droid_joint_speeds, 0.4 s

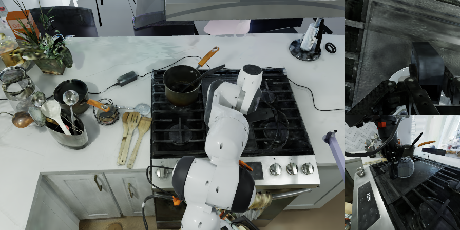R joints -13 4 -50 -113 2 116 -38, 255 -501 131, -3 -1 -100, 44 90 -3, 27. Camera -94 198 1206, 44 -39 -81, -66 -75 0

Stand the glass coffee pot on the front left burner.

[0.07, -0.23, 0.20, -0.19, -0.17, 0.02, 0.35, 1.00]
